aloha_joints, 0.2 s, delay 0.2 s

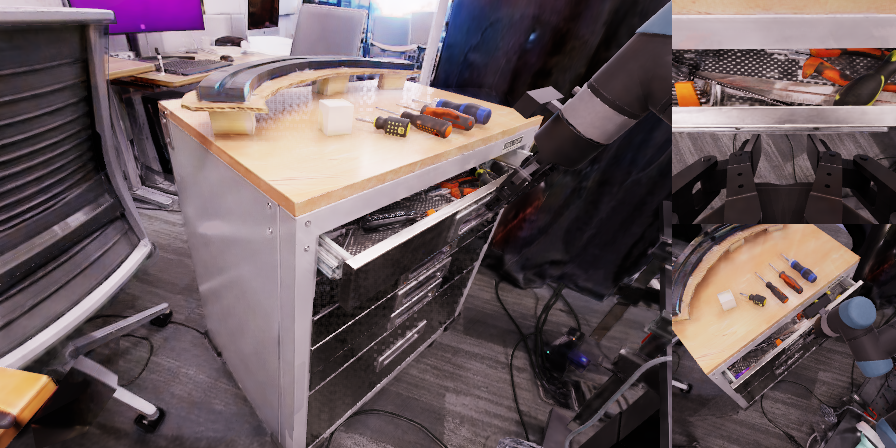R joints -191 -86 150 -177 -85 -11, 413 75 -67, 39 1 -92, 2 -100 0, 42. Camera 243 613 186, 60 -57 -56, -65 -76 8
[-3.339, -1.494, 2.613, -3.086, -1.488, -0.199, 0.49]

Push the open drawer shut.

[-3.333, -1.402, 2.578, -3.212, -1.474, -0.186, 0.49]
